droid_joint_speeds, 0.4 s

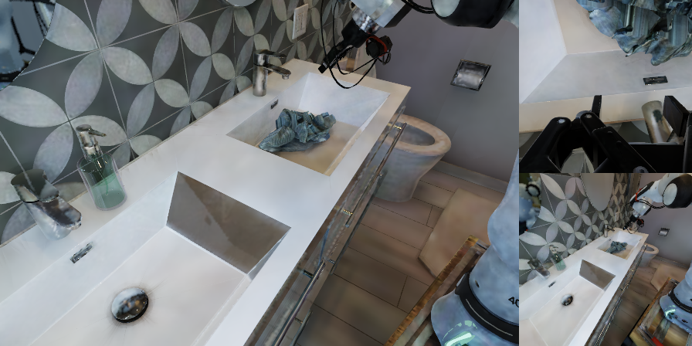R joints -17 30 -18 -90 48 130 -72, 689 -320 112, 47 23 -85, -27 96 11, 61. Camera 61 493 518, 58 -49 -65, -64 -77 1

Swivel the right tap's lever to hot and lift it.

[0.15, -0.22, 0.17, -0.21, 0.22, 0.46, -0.06, 0.28]
